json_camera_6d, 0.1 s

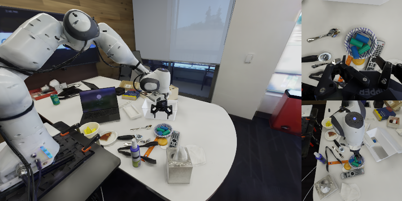R 74 123 850, 1 86 51, 99 6 -12, 86. Camera 654, -2 -89 -46
{"arm": {"position": [0.074, 0.123, 0.850], "rotation": [0.135, -0.511, 0.849, 0.991, 0.057, -0.123], "gripper": 0.086}}

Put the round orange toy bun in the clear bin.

{"arm": {"position": [0.075, 0.145, 0.815], "rotation": [0.109, -0.490, 0.865, 0.994, 0.042, -0.101], "gripper": 0.086}}
